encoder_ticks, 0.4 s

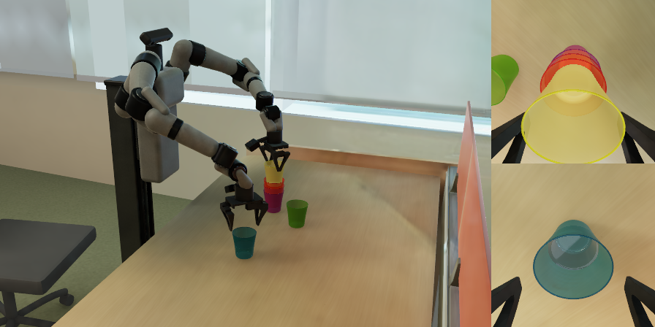R joints -57 57 -69 -81 -26 -26 -58, 436 -306 110, 0 0 -100, 72 70 0, 89. L joints -60 41 -67 -109 -23 13 -80, 426 49 183, 1 0 -100, -70 71 -1, 76. Camera 941 -1727 863, -31 89 -34, 94 33 0
1394,2702,1260,1127,1749,1748,1384,89,1366,2512,1281,806,1782,2199,1142,76

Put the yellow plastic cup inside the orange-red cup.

1394,2702,1260,1127,1749,1748,1384,90,1405,2485,1262,844,1747,2196,1170,64
